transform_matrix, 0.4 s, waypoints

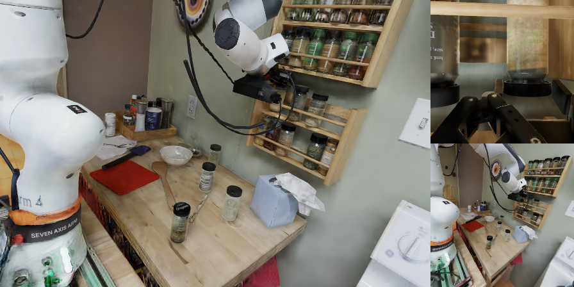R 678 -79 436, 95 4 -31, -4 100 0, 59. Camera -99 -521 510, 70 62 -36, 70 -69 17
matrix: -0.311 -0.038 0.950 0.678 -0.014 0.999 0.036 -0.079 -0.950 -0.002 -0.312 0.436; gripper: 0.059

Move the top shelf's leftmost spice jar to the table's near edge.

matrix: -0.310 -0.039 0.950 0.676 -0.016 0.999 0.036 -0.078 -0.951 -0.004 -0.310 0.438; gripper: 0.060
